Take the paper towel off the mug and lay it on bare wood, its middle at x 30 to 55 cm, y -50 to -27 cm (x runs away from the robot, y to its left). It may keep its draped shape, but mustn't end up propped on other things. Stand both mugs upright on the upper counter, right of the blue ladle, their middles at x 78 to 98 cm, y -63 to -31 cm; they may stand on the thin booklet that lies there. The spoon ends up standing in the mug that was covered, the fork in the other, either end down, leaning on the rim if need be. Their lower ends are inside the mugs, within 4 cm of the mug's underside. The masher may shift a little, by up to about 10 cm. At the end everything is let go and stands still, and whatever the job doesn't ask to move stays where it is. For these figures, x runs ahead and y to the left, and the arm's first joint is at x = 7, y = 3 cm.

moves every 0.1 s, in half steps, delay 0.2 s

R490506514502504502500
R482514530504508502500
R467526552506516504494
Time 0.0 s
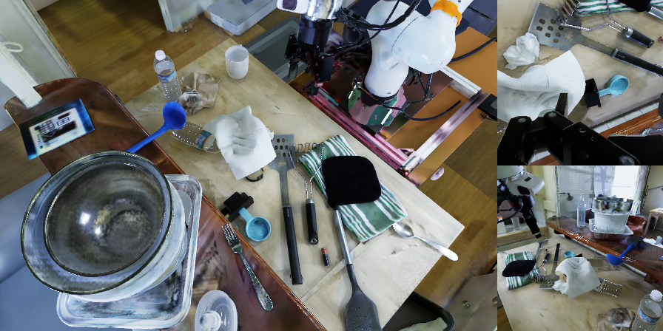C563 R535658382489591460544469416088e650592460

R455534573508520508494
R457532569508520508495
R457536573510520506495
R453536575510520508495
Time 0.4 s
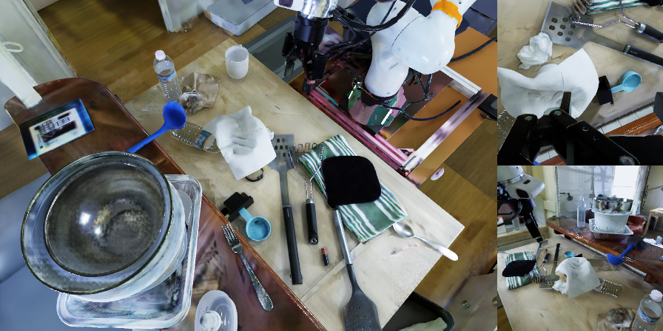C563 R530661391484592464538472412082e652591458

R449540581512522508495
R445544585512524508494
R445544587512526506494
R445544587512526506494
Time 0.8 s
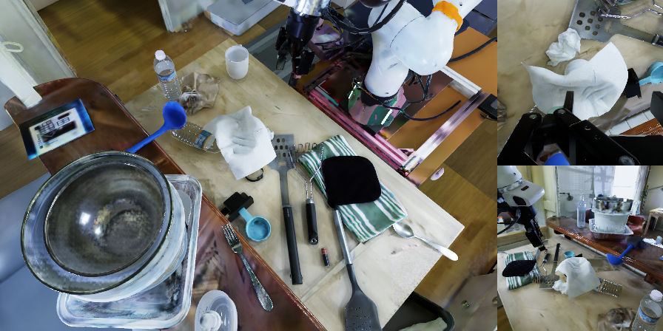C563 R524665400477592468531476408077e653590454

R443544587512526506495
R443544589512526506495
R445546587512526506500
R445546589512526506494
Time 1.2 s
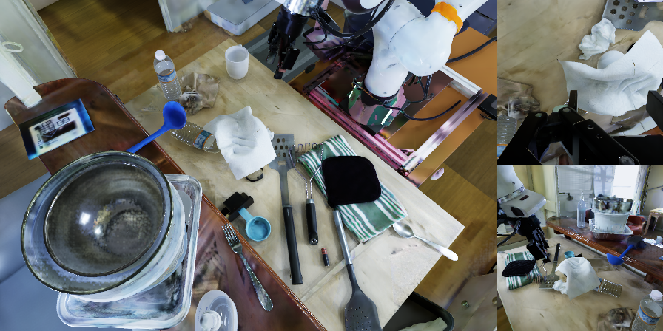C563 R516671413469592476519482404066e651587448

R445548589512526506494
R445548589512526506500
R445550587512526504495
R447552587514526504495
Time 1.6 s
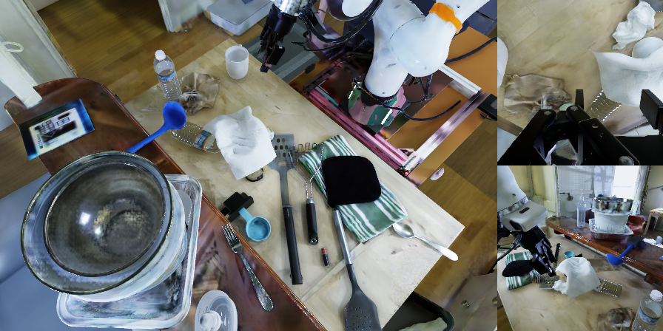C563 R510676423464592483510486401060e646583444

R447552587514526504500
R445554587514526504495
R443554587512528506495
R443554587512526506500
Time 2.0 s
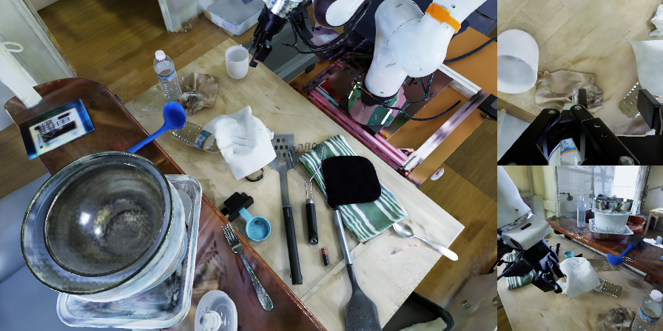C563 R504683435459591492498491400054e636578439

R443552583512524504495
R447548575512522502495
R451542565510520502500
R455534553510516502500
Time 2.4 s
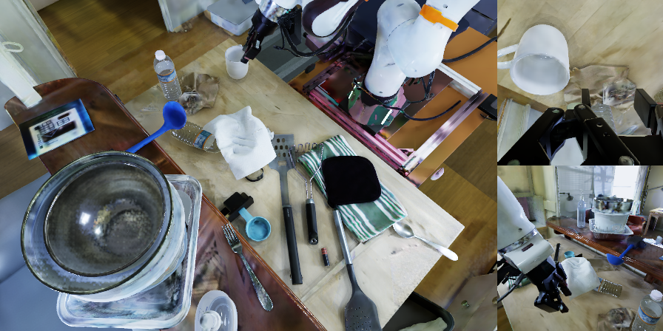C563 R498691447456590502486495401044e623574435

R462526540508512502500
R468520534506510502500
R470516528504508502500
R474514526504508502500
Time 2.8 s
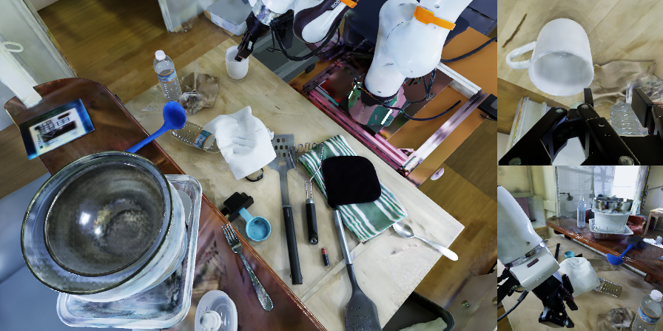C563 R494695451455589507480497402044e615573433

R474512524504508502500
R476512524506508502500
R476512524504508502500
R476512522504506500500
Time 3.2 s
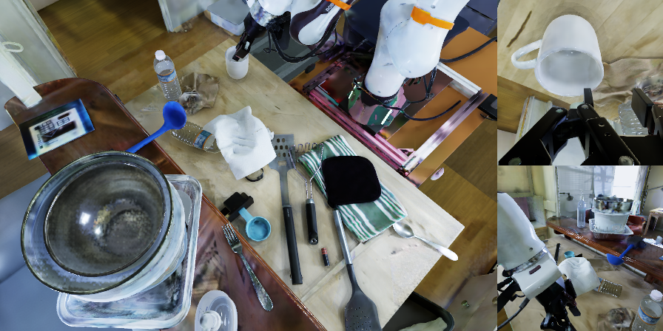C563 R493696454455589509477498403044e610573432

R478510518
R480506512
R482502510
R484500508
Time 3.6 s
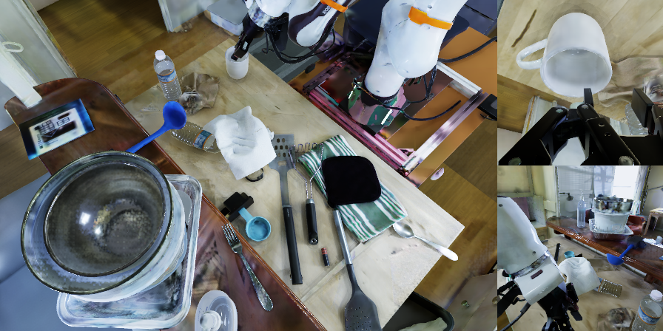C563 R492698456455589510476499403044e607573432

R486500508
R486500508
R488502506
R492502504
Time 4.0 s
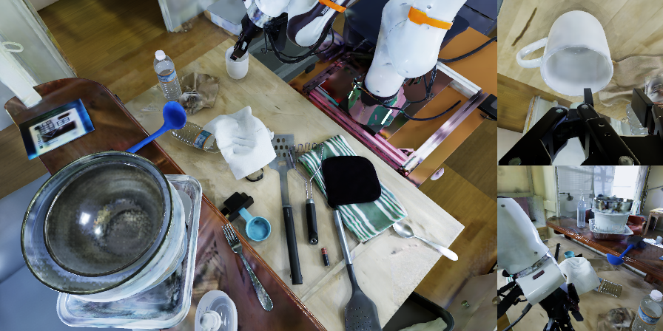C563 R491698456455589511475499403044e606573432

R494502502
hold
hold
hold
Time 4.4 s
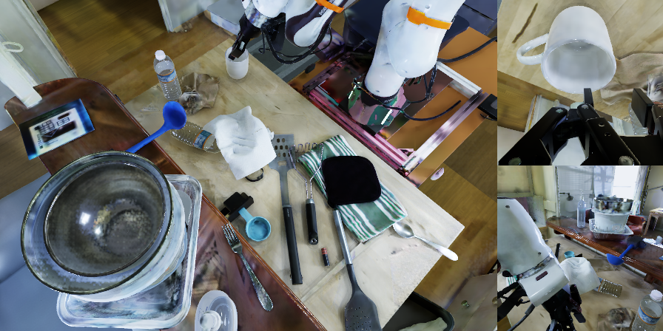C563 R490698457455589512475500403044e605573432

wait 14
R502514498
R502530494
R502550492500500500493
R500562494500500500493
R498562496500502500494
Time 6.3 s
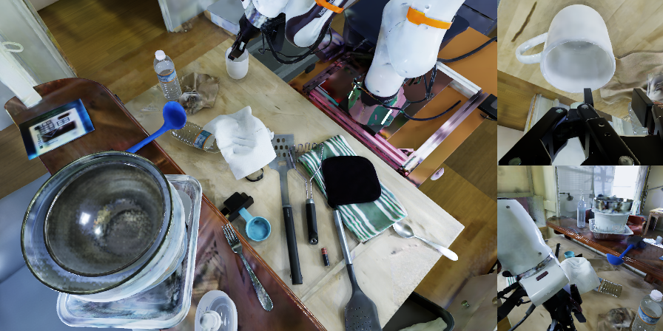C563 R490699456454588512475500403044e603573432

R494560500500502500495
R492552500500502500495
R490544502
R488536502
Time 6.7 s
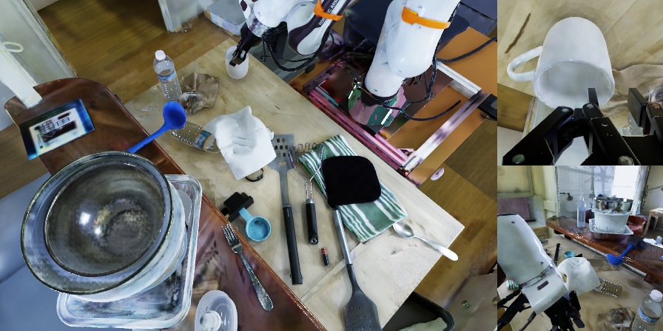C563 R490707455454588511475500403032e596574432

R486532502
R484530504
R484528502
R488526498502498498490
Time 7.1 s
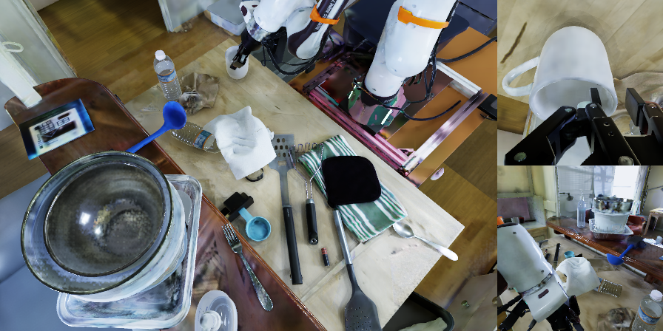C563 R490710456454588511474498403032e592575432

R494524500504498498490
R494518506504498498485
R494516510504498498493
R494514506502498498479
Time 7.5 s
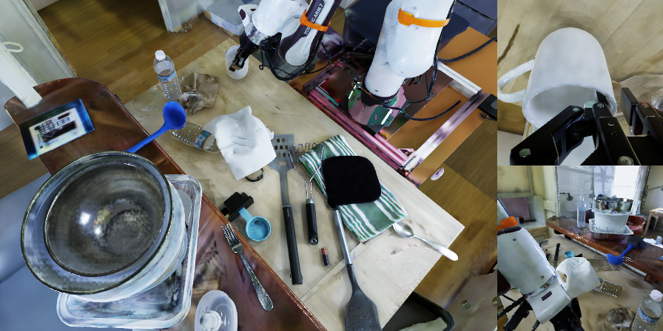C563 R489712455454588511474499403018e589576431

R494512506502498500485
R494510506502498500487
R494512506502498498489
R496512506502498498489
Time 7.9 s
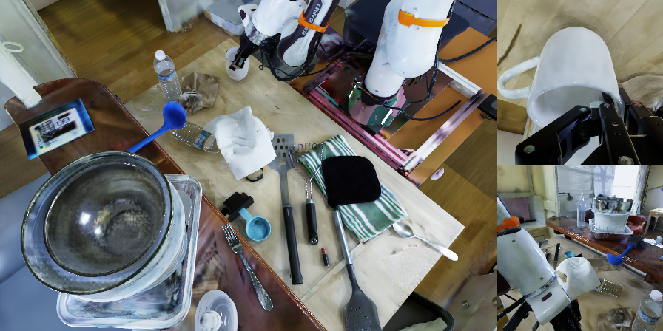C563 R489712455454588511474499403012e588576431

R496512504502498498489
R498512504
R498512504
R500512504
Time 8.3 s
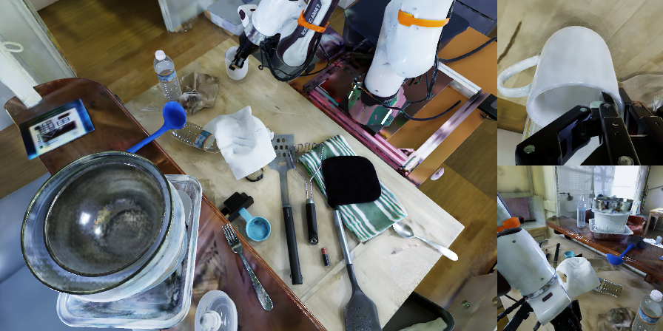C563 R489712455454588512475499403012e588576431

R500512504
R502512504
R502512504
R502512504
R502512502
R502512502
R502512502
R502512502
R502512502
R502490502
R502470502
R496430496
R488392486
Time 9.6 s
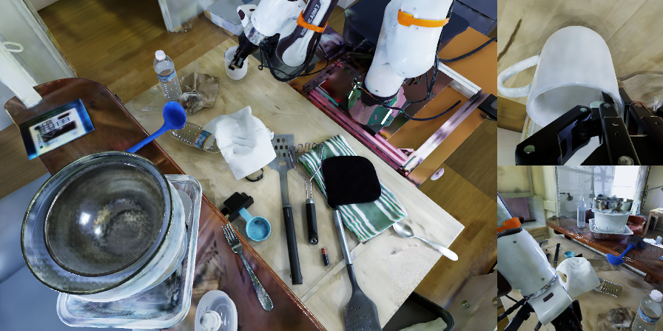C563 R488712456454588512475500403012e589576431

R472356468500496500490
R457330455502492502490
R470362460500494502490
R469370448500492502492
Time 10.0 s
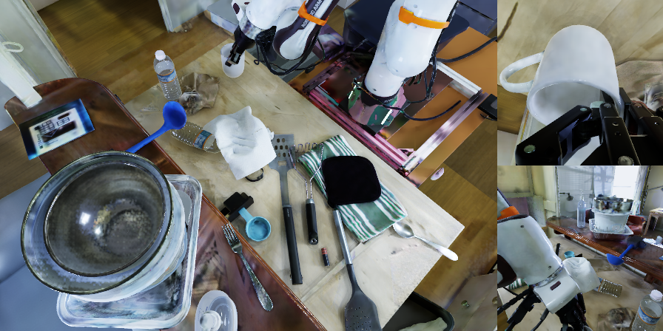C563 R482697452454588510479500402005e598574429

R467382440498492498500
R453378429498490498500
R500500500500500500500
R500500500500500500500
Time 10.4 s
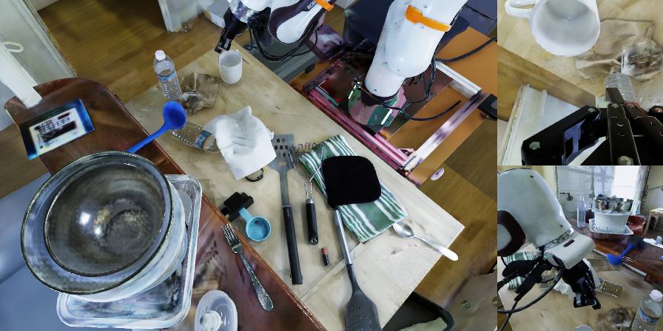C563 R476683445453588509484501401000e605573426

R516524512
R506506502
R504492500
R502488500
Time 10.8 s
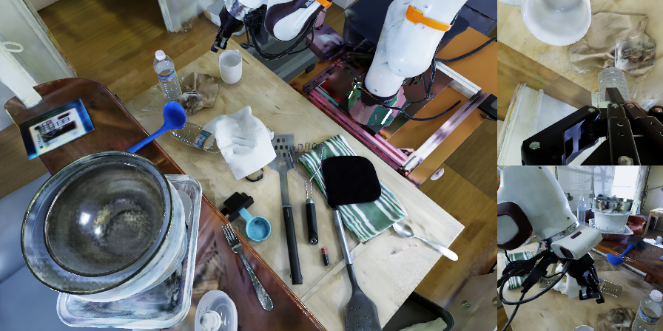C563 R476684445454588508484501401000e605573426

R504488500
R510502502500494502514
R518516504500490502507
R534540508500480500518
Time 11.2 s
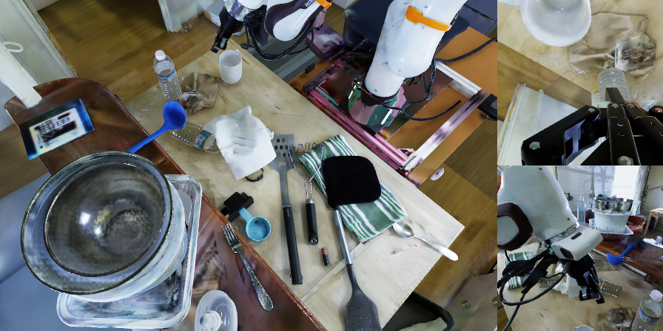C563 R476684446453588508485501401007e605573427

R544560507498476500508
R538552504498480500511
R538550504498480500515
R536544502498482500514
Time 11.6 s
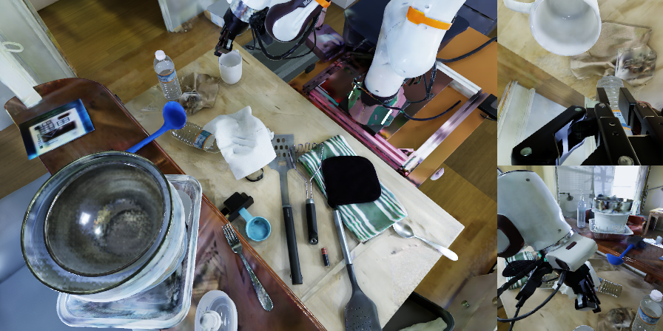C563 R480691448453588504495501400021e604573429

R534540502498482500512
R532536502498484502500
R524526498498488502500
R522522496498490502508
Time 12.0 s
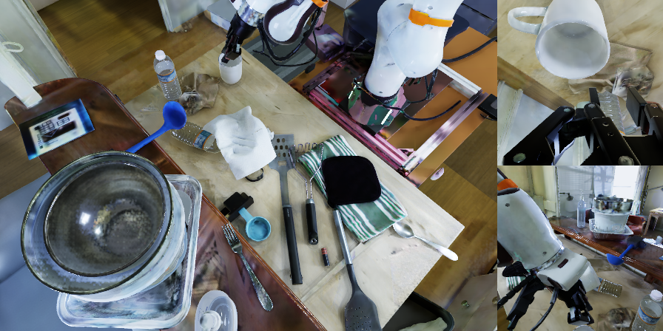C563 R484696449453588499504501400034e603573432

R522518496500492500509
R522516498500492500507
R522516498498494500500
R522516498498494502500
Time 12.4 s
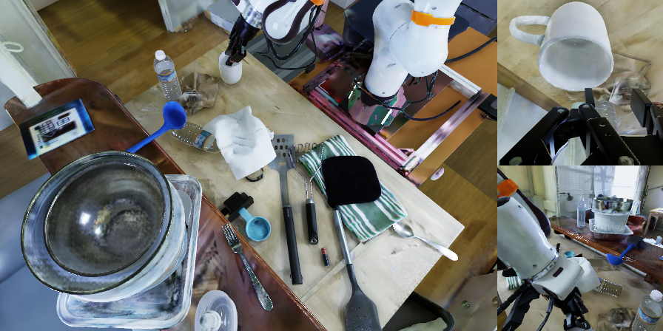C563 R487699450453588497508501400042e602573434

R522516496498494502500
R518510494
R516506492
R512502492
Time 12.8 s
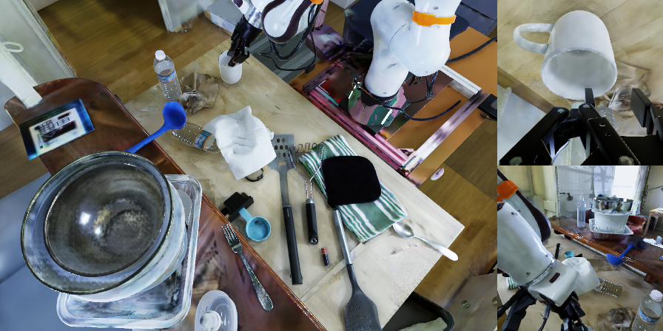C563 R488701451453588497511502401042e602574435

R510502492
R510500490
R510500490
R510500492
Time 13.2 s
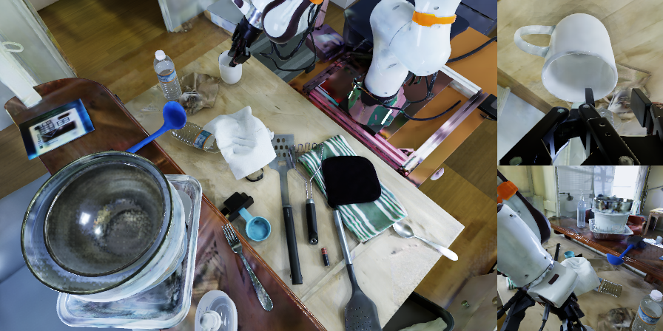C563 R489701451453588496511502401042e602574435

R508498494
R506496496
R502496498
hold
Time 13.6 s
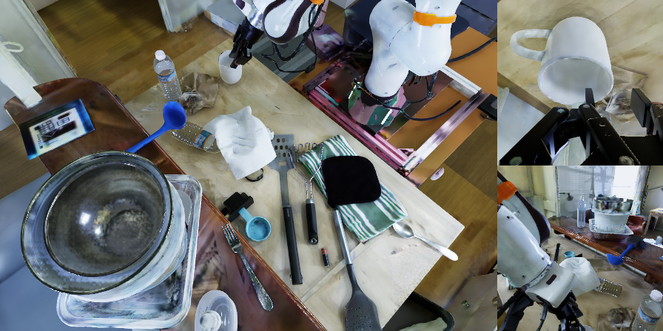C563 R490701450453588495511501401042e603574435

hold
hold
R494514500
R490526498
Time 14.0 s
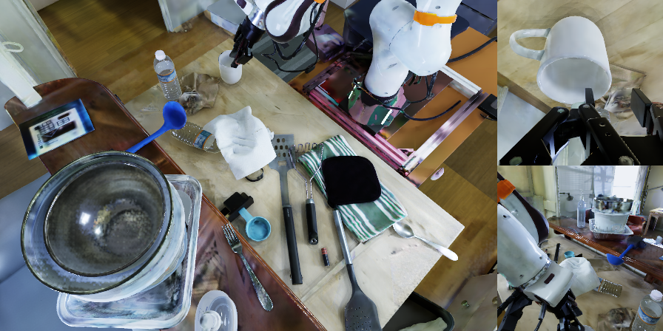C563 R490701450452588495511500401042e603574436

R484538500500500498494
R476544502502500498494
R470538508506500498495
R466530512508500500500
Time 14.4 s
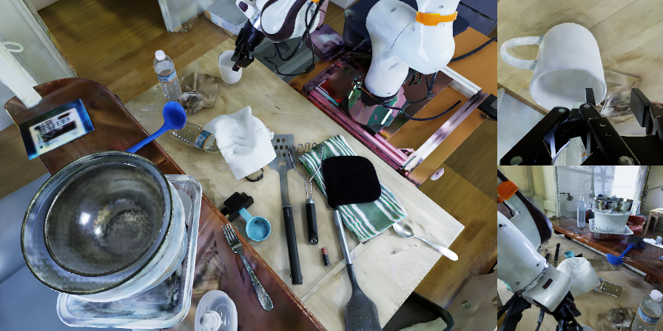C563 R491705448453588492511497401036e600574436

R466524514510498500500
R468522512508498500500
R470518512506498498500
R472516510504498498493
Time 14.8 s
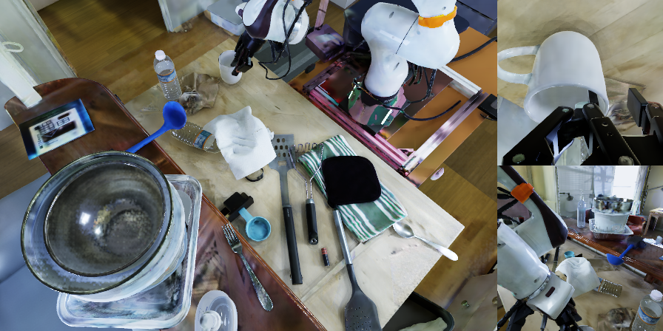C563 R490710448452588493511498401036e592575431

R474518510504500500493
R474512508504500500495
R476512506502500500494
R478510504502498500493
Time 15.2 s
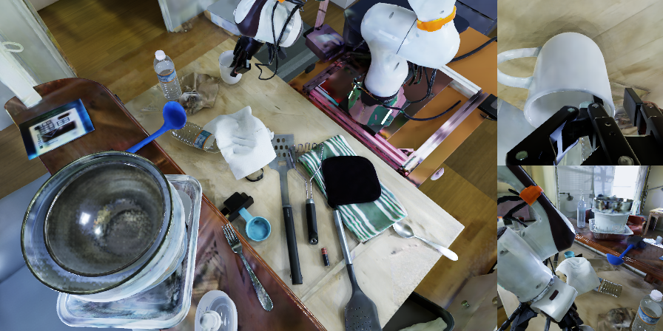C563 R489712449453588494511499401029e589576426

R480508504502498500487
R482506504502498500493
R482504502500500500479
R482504502500500500485
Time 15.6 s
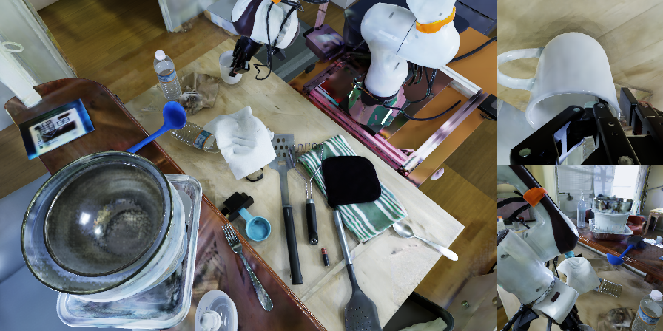C563 R488713449453588495511500401015e587576424

R482504500500500500487
R484504500500498500487
R486504500500498500487
R488504502
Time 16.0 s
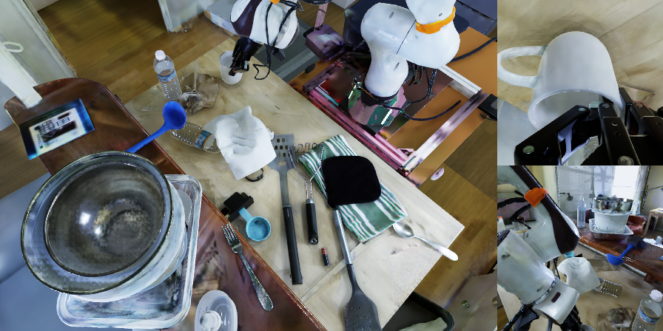C563 R488713449453588495511500401013e586577423

R490504502
R492504502
R496504504
R498504504
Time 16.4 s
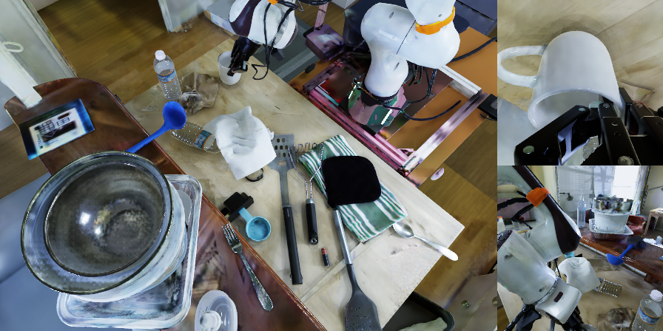C563 R486713449452588495512500401013e585577422

R502504504
R502504504
R504504504
R504504504
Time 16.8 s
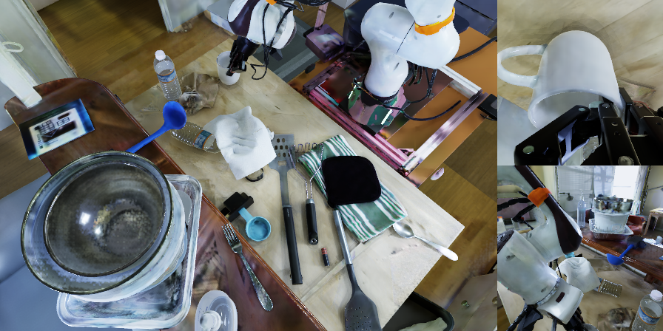C563 R486713449452588495512500401013e585577421

R504504504
R504504504
R504504504
R504490504
R504474502
R502454502500500502490
R502434500
R496406490496504508490
R490384480494504512490
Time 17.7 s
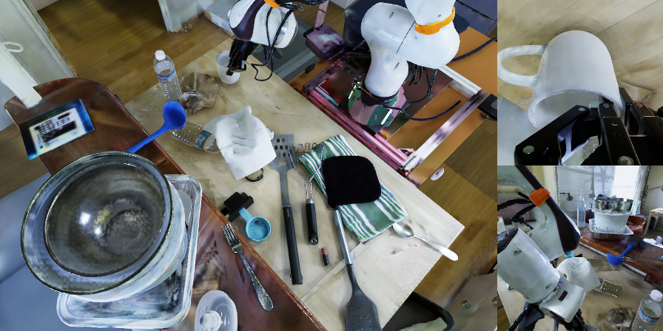C563 R486711450456590496513503401013e588576425

R476354460492504514490e641480562
R474364466494504518490e622484541
R465346454496504516490e620486515
R459336446498502514490
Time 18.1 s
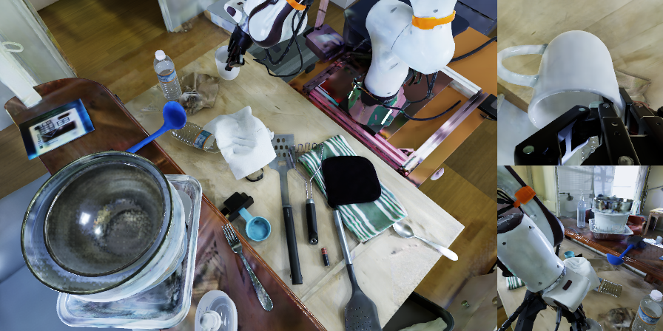C563 R484703447456590495513501401013e596574431

R469368458498502512490
R459358456500502510490
R449356455500502510490
R433342445502500508490
